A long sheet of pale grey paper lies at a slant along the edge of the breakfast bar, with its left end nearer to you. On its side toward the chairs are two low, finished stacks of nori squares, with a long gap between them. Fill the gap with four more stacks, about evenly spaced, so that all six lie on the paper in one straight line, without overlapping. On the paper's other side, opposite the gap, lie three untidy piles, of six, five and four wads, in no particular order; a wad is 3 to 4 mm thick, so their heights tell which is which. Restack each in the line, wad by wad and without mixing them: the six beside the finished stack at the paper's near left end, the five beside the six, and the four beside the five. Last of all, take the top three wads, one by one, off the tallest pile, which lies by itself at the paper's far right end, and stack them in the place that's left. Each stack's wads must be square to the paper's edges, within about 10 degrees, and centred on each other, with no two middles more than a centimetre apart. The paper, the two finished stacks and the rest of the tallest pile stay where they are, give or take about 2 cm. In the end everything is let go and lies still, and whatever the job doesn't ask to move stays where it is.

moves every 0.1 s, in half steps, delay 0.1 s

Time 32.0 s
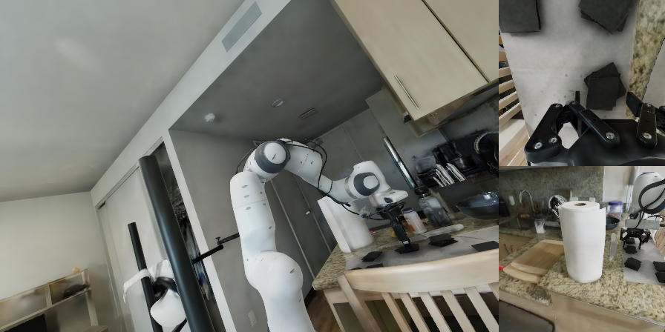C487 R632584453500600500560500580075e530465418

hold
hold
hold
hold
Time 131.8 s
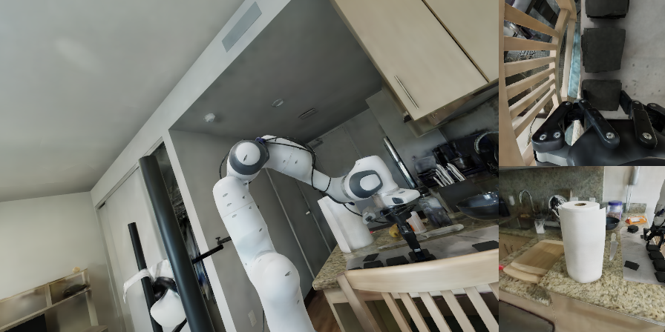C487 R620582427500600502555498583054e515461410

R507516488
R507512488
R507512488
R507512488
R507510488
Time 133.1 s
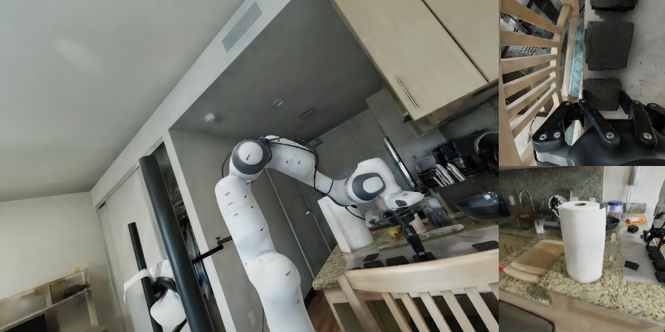C487 R621584426500600501554499584054e517461411

hold
hold
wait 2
R498500500500500502521
R498500500500500502521
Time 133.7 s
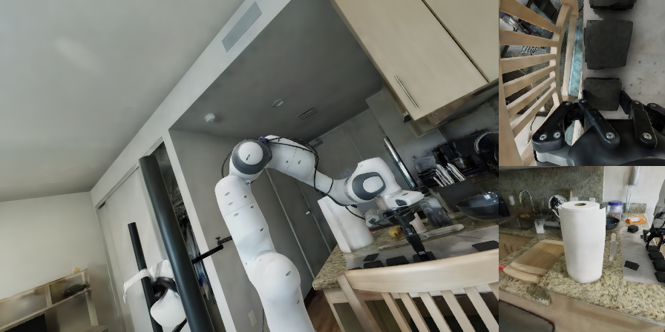C487 R621584426501600501555499584054e517461410

R498492500500500502521
R498482500500500502511
R493468517500504502500
R485456533500508500500
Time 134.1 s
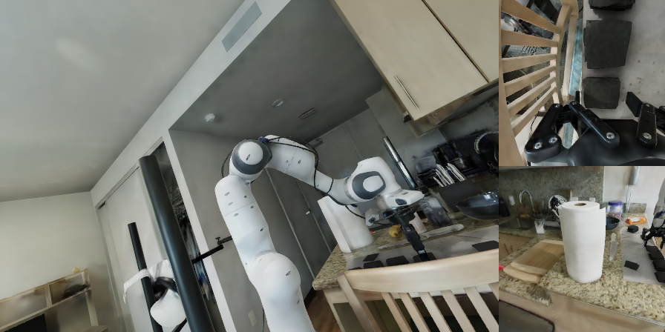C487 R622583426500600501555500584075e517461411

R476456558500512500500
R464460578500512500500
R460470577498510500500
R458480581500508500500
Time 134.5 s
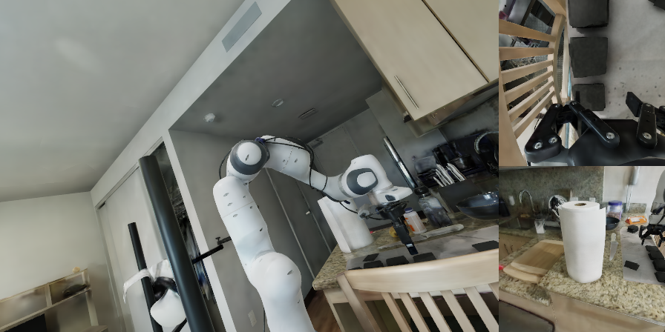C487 R620579434500600500559500581075e515461411

R458488581500508500500
R455492585500510500500
R461496563500508500500
R459496565500508500500
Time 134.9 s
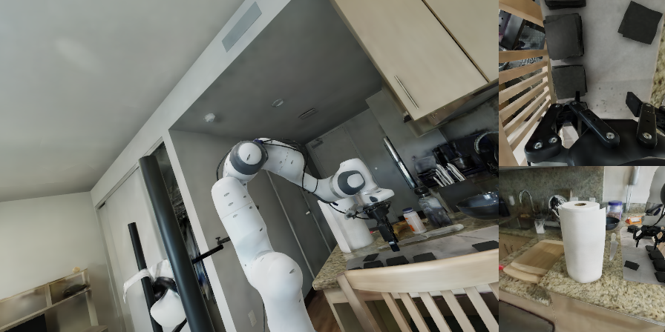C487 R616577447500600500563500578075e513460413

R459496569500508500500
R456494579502510500500
R461494565502508500500
R463500567502508500500
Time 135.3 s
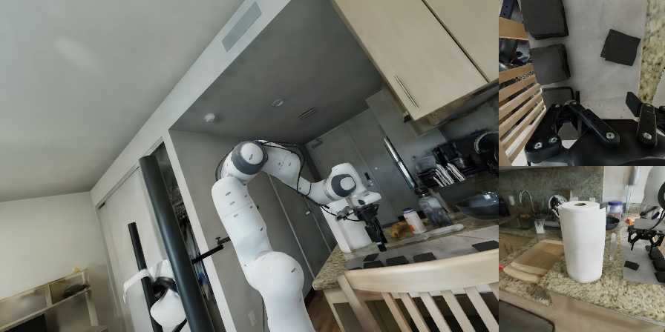C487 R612577456500600499565500576075e512461414

R465506566502510500500
R467510568502510502500
R471520562502510502500
R478526552504510502500
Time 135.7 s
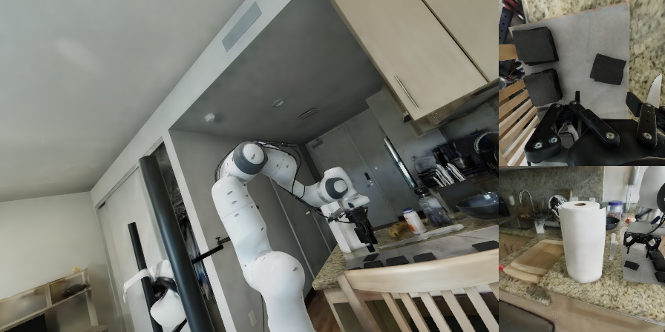C487 R607578467500600499569501573075e512461416

R487530541504510500500
R493528534504508500500
R496528526504508500500
R498526520504508500500
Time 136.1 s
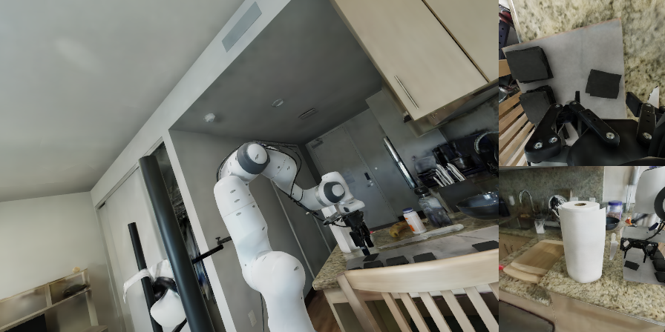C487 R604581472500600498572501570075e513461417

R501526516504508498500
R501524514504508498500
R499524512504506498500
R497522510
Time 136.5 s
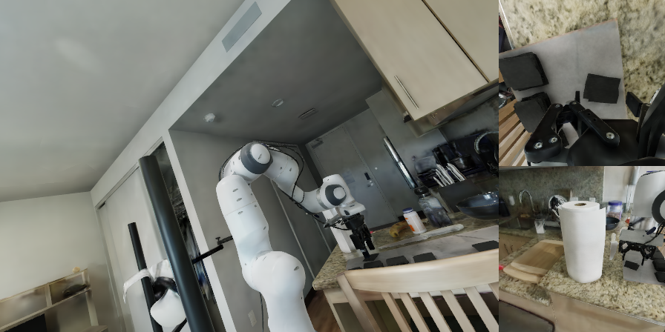C487 R604584474499600499574501567075e516461418

R497518508
R496514506
R496510506
R496506506
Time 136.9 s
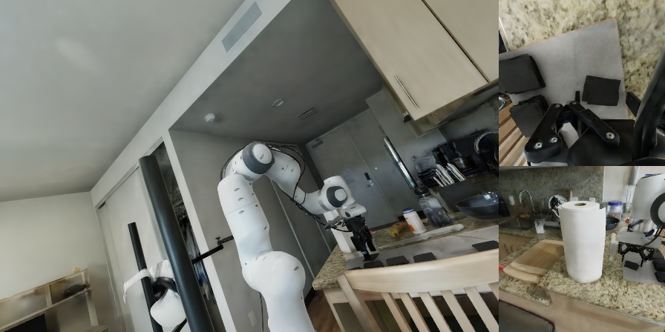C487 R605586474499600499575501566075e517462419

R496506506
R496506506
R494506504
R496504502
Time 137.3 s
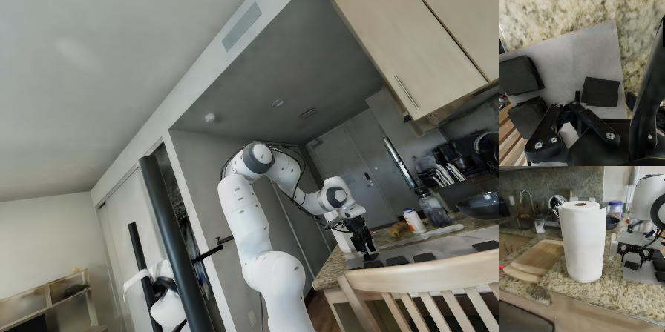C487 R605586475500600499575500566075e517462419

hold
hold
hold
hold
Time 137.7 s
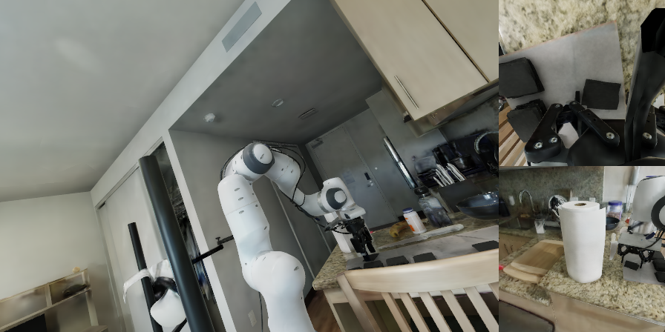C487 R604587475500600500575500566075e517462419

hold
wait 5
R498498498500506500500
R498498498500514500500
R498498498498514500469
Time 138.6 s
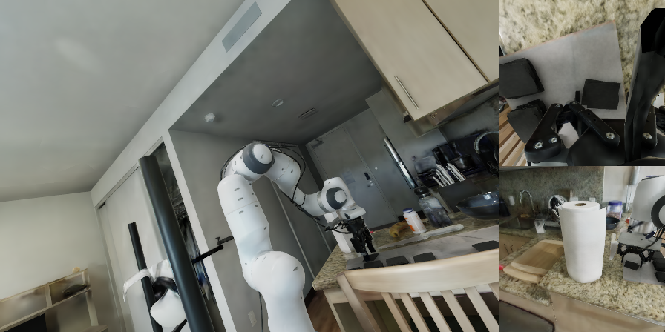C487 R604587475500600501576500565075e517462419

R498498498498512500469
R498500498498508500472
R498500498498506500482
R498500498498504500492
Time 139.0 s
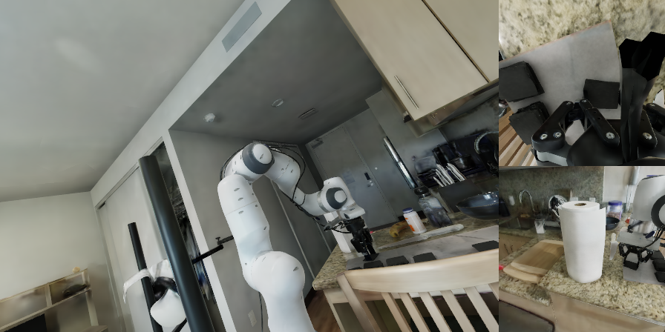C487 R604586475500600501579499562052e517462419

R498502498498504502492
R498494498498502502492
R498484498
R501464488498494502490
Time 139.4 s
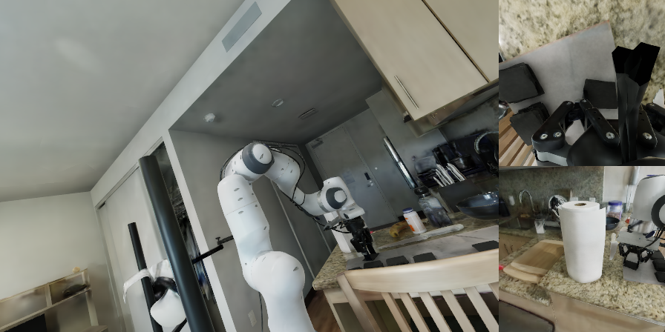C487 R604586475500600501580499561052e516462419

R506446478498486500490
R516440453498482500490
R523442432500478500490
R524454428500480502490
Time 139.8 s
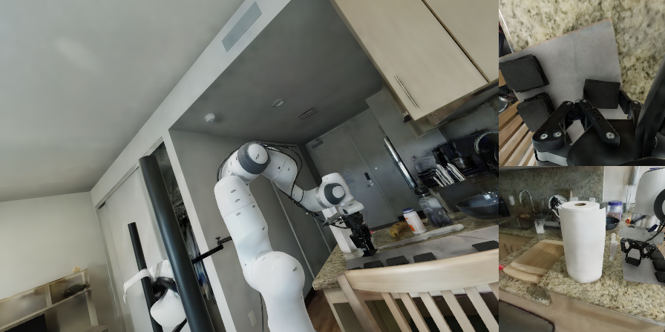C487 R605581472501600500577499564052e513461417

R526470418500482504490
R526486416500482504490
R527494410500482504490
R519498431500484502490
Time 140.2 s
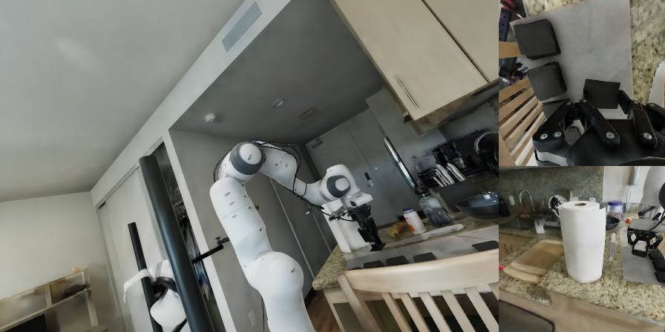C487 R609576462501600500573499569052e510460415

R517498429500484502490
R520498425500482502490
R525496412500482502490
R519496429500484502490
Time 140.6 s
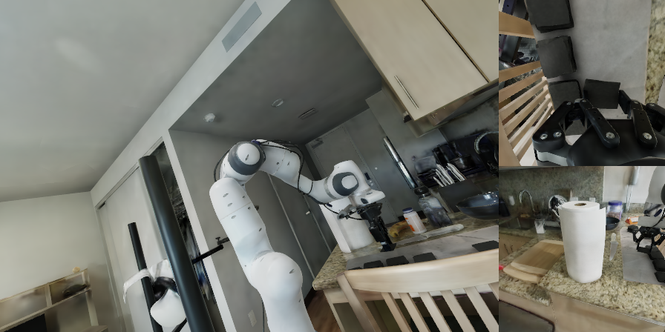C487 R613576451500600500568500573051e511460413

R520498425500484502490
R520500425498482502490
R522502421498482502490
R522508423498480502490
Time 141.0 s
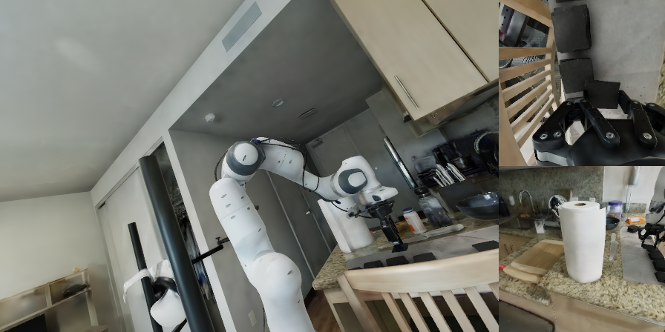C487 R617576439500600501564499577051e511460411

R521514431498480502490
R520516443498480502490
R519518455496482502490
R517524467496484500490
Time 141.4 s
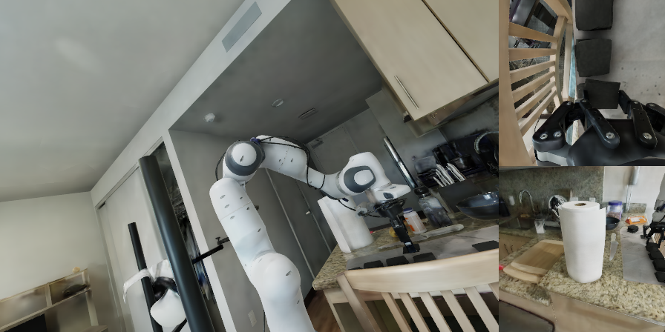C487 R619577430500600502558499581051e512460410

R518526475496484500490
R517530481498484500490
R515530481498484500490
R515526483498486500490
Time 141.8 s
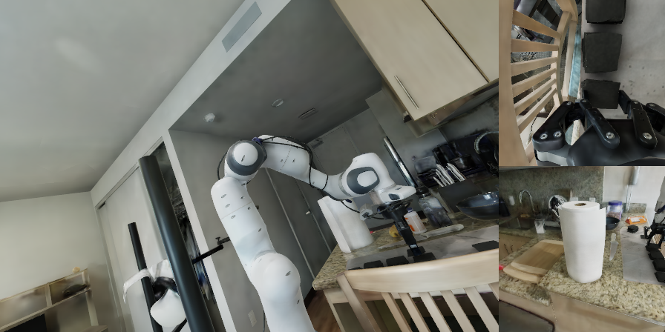C487 R619578428499600501554499584051e513460410

R515526485498488498490
R513526489498492498490
R513522489498494498490
R511516489498494500490
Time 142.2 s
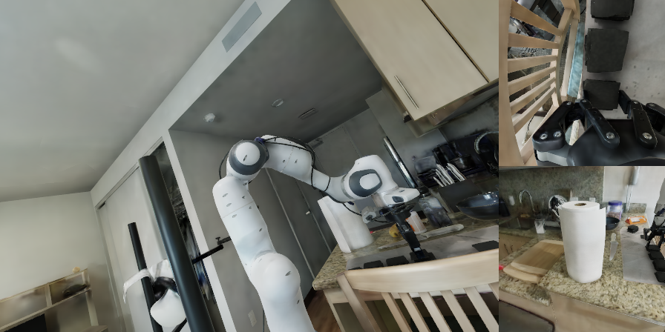C487 R620581427499600501551499586051e515461410

R513512489498494500490
R513510489498494500490
R513510491498494498490
R513510491498494498490
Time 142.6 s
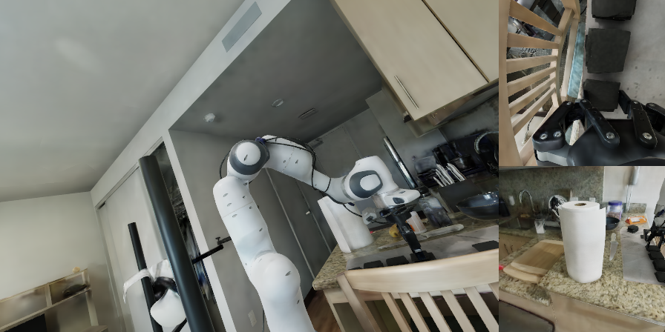C487 R620582427499600501551499586051e515461410

R511508491
R508506495
R506502498
R504500502
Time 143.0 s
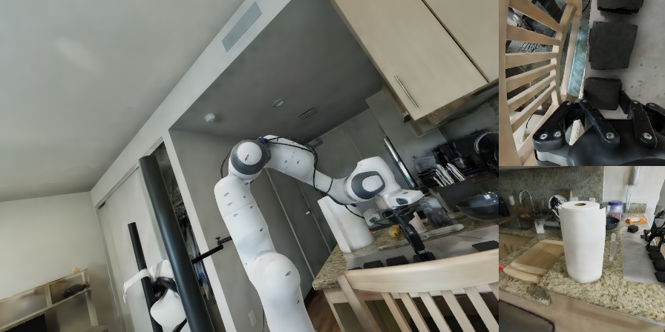C487 R621583425500600501549499587051e516461410

R504498504
R504498504
R502498504
hold
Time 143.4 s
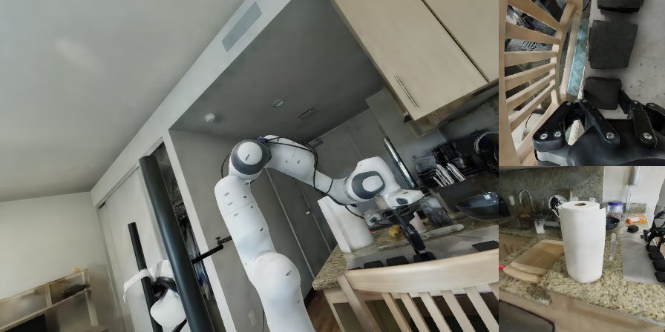C487 R621583426500600500549499587051e517461410

hold
hold
hold
R498500500500502502523
R498500500500502502523
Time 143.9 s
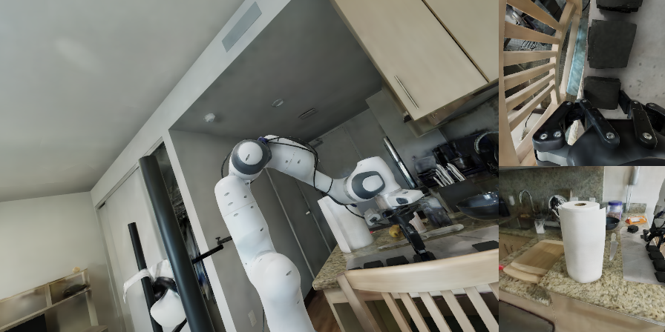C487 R621583426500600500549499587051e517461410

R498492500500502502523
R498484500500502502513
R506464498500512502500
R512448495500522502500
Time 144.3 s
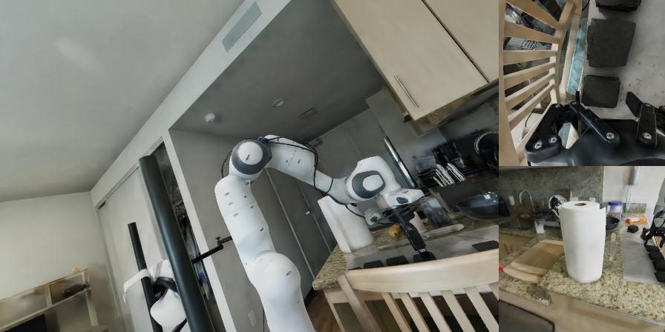C487 R622583426501600500549499587075e517461410

R533442486500528502500
R552442480500530502500
R550454480500524502500
R564474477498524502500
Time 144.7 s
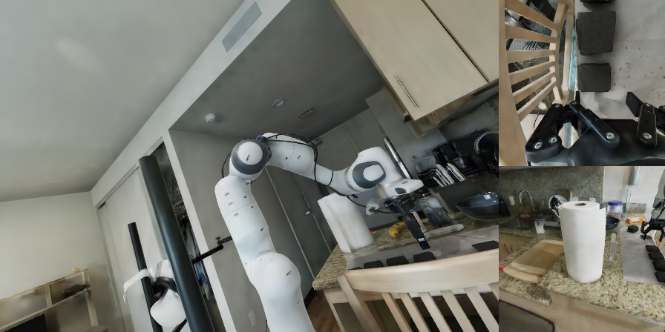C487 R626576425501600501558499582075e517461410

R574492474498524504500
R580502472500524504500
R591506469500524506500
R595506469500526506500
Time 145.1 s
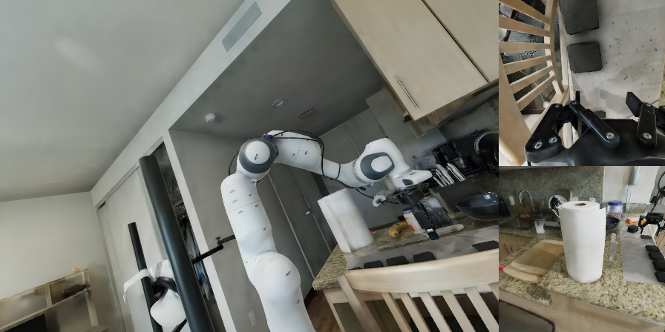C487 R638572421502600500568499574075e524463411

R592504473502526506500
R596504475502526504500
R596504475504526504500
R594502479504524504500
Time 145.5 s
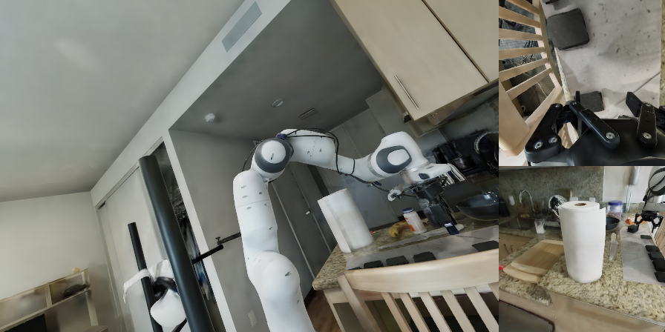C487 R651572416502600498576500565075e536467412

R596502479506526504500
R598502479506526504500
R596502481506526504500
R596504481506528502500
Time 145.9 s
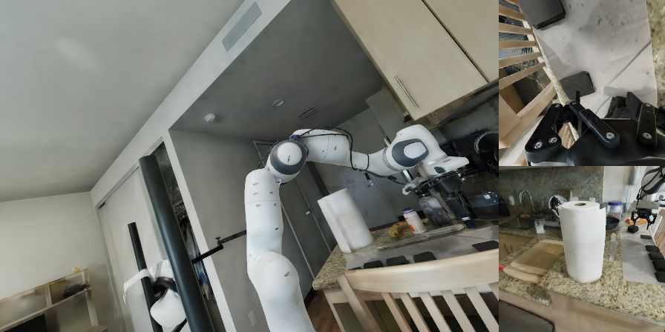C487 R664572412501600497583501556075e547473413

R590506483506526502500
R581506486508526503500
R569508489508524503500
R559508492508524503500
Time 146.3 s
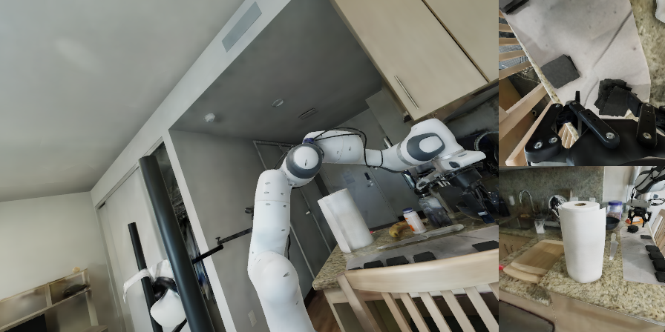C487 R676573409501600497589501546075e557481413

R549508494508522503500
R540506497508520503500
R528504500508514503500
R520506502508516503500
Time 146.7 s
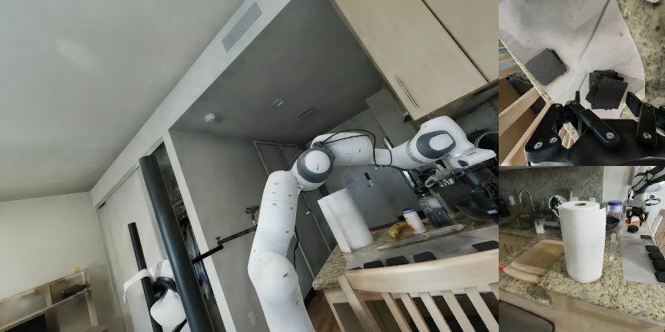C487 R682575407501600496593501538075e563487413

R514510501508520503500
R510514501508522503500
R508510501508518501500
R504510502508512501500
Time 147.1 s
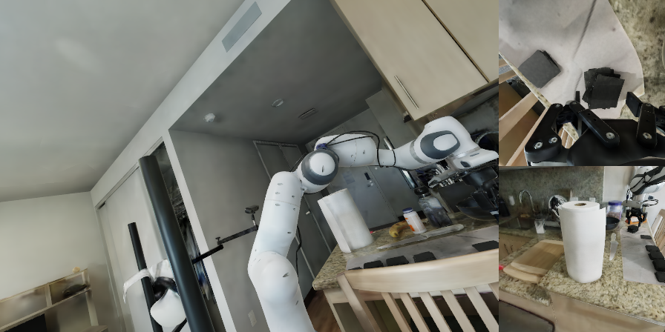C487 R684576407500600496595501532075e565489413

R504510504508508501500
R504506504508506501500
R504504504508506501500
R504502504508506501500
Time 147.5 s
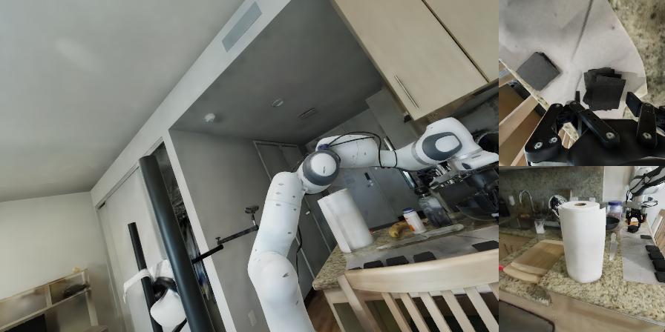C487 R684578407500600496596501528075e566490413

R504500504508504501500
R504500504508504501500
R504500504508504501500
R502500502506504500500
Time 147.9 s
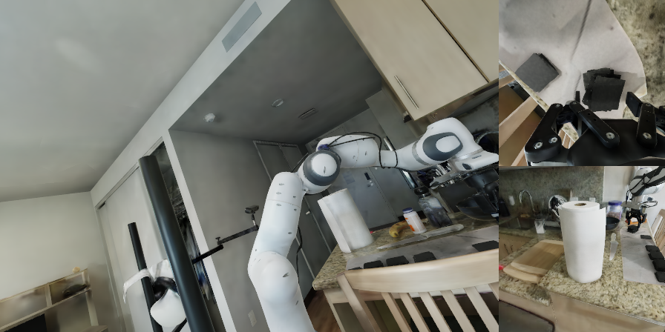C487 R685578407500600497596501527075e566490413

hold
hold
hold
hold
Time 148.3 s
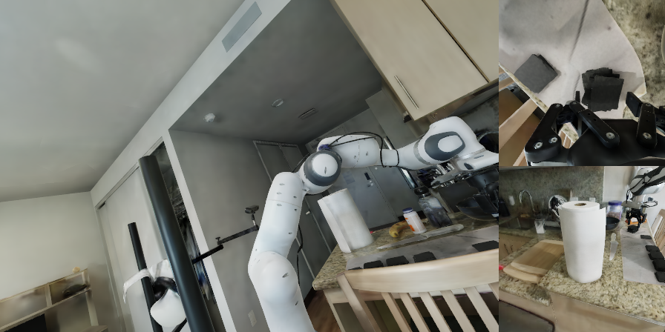C487 R685578407500600499597500526075e566491412

hold
hold
hold
hold
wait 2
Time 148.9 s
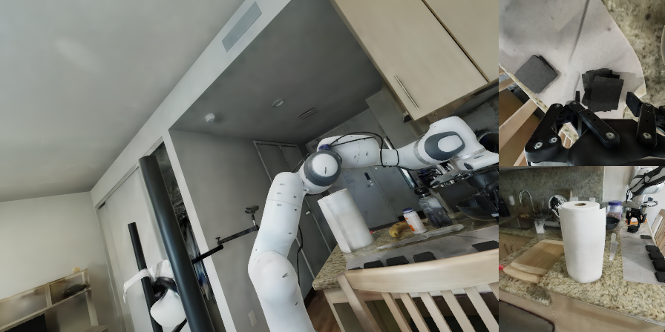C487 R685578407499600500597501526075e566491412

hold
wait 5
R500498500500500500461
R500498500500500500461
R500498500500500500463
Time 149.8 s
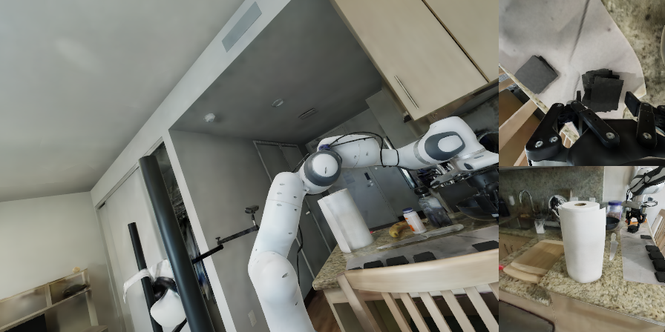C487 R685578407499600500597501526067e566491412

R500498500500500500474
R500498500500500500484
R498500500500500500492
R498492500500500500492
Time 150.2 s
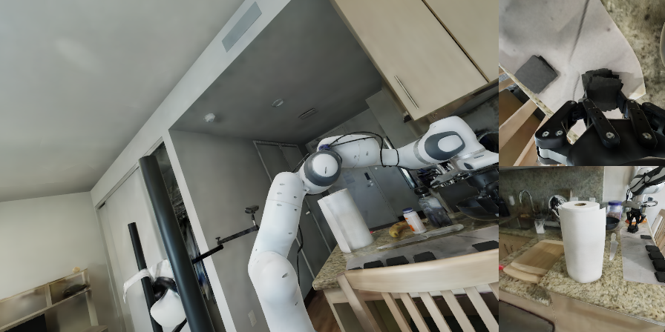C487 R685578407500600500597500526043e566491412

R498484500500500500492
R480474502500486500490
R462466505500474500490
R431468509500464500490
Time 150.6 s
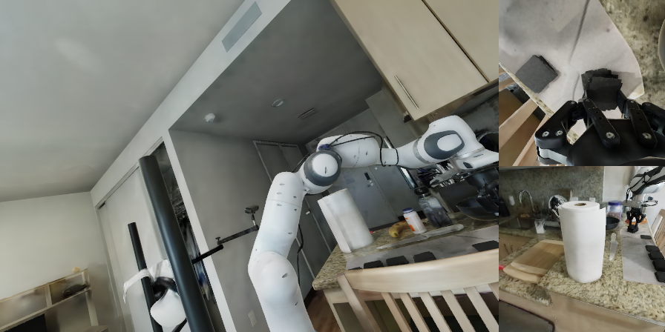C487 R685577408500600500596500528043e565490412

R403472511500460500490
R401480509498464500490
R393486510498466498490
R387492510498466498490
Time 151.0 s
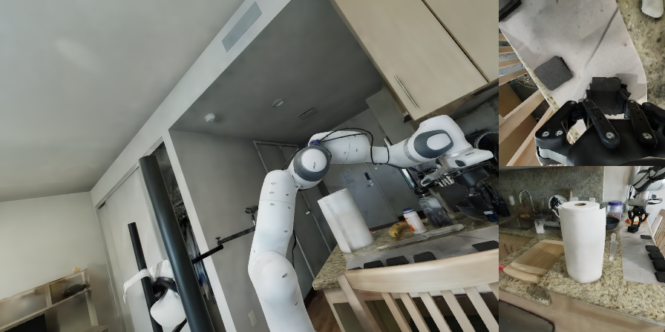C487 R678573409498600501591501541043e560484412

R383498511498466496490
R377498513498464496490
R375498513498464496490
R375498513498464496490
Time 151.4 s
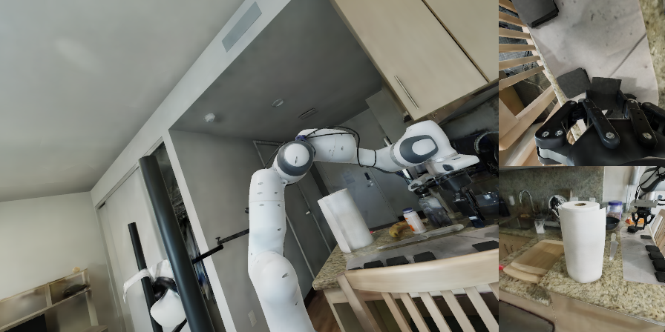C487 R665573411498600501585501553043e550475412

R377506513498464494490
R381516511498464494490
R391522510498466494490
R409530507498466494490
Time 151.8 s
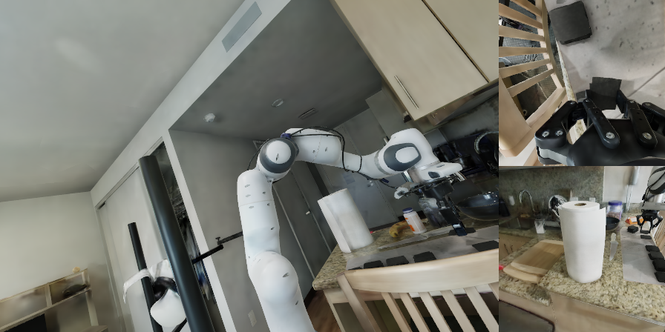C487 R649574414497600501574502567043e538468411

R430534503498466494490
R446534502498468494490
R458530499498474494490
R470526500498474494490
